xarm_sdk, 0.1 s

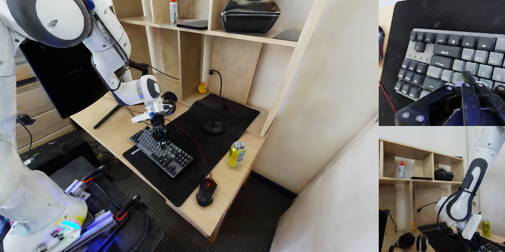R 432 -63 51, -38 -51 -77, -9 85 -52, 0. Camera 94 -467 628, 61 44 -65, 58 -81 -1
arm.set_servo_cartesian([432.4, -62.7, 51.2, -146.0, -21.6, 172.3])
arm.set_gripper_position(0)

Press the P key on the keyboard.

arm.set_servo_cartesian([435.9, -64.1, 39.1, -145.5, -21.5, 171.8])
arm.set_gripper_position(1)
